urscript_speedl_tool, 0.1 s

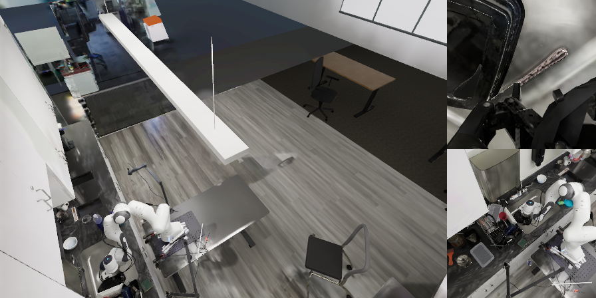R -900 2256 580, 2 98 -21, 99 -5 -14, 68. Camera 2381, 0 72 69, 100 0 0

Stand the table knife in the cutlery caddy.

speedl(in_tool([-0.001, -0.006, -0.001, 0.00, 0.00, 0.00]), a=5)
rq_move(58)
